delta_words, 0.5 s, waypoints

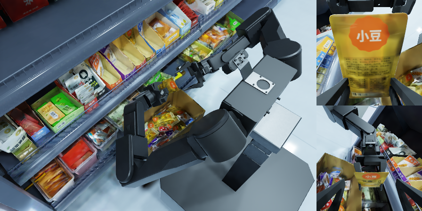R 108 862 718, -86 13 -50, -46 -61 64, 83. L 29 928 727, 64 26 72, 47 61 -64, 56. Camera 1455, 0 83 56, 100 0 0

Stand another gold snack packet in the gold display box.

R left 20 near 14 tipaway 0 open 1 L right 0 tipaway 0 close 4
